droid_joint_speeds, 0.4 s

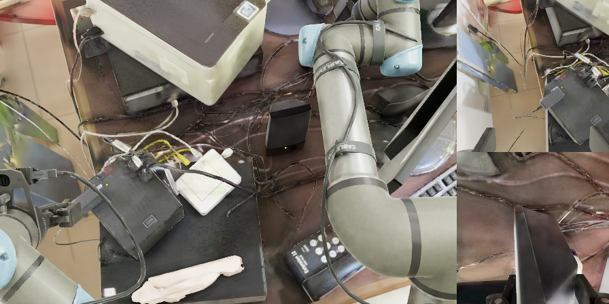R joints -96 -124 -71 -61 97 -198, 761 -380 193, 22 11 -97, -24 97 5, 58. L joints -46 -55 -109 -85 72 42, 379 261 428, 47 -1 -88, -3 -100 0, 88. Camera 62 -8 1461, 34 -5 -94, -14 -99 0

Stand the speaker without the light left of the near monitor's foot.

[0.01, 0.03, -0.05, 0.03, -0.03, 0.12, 0.65, 0.00, 0.00, 0.00, 0.00, 0.00, 0.00, 0.00]
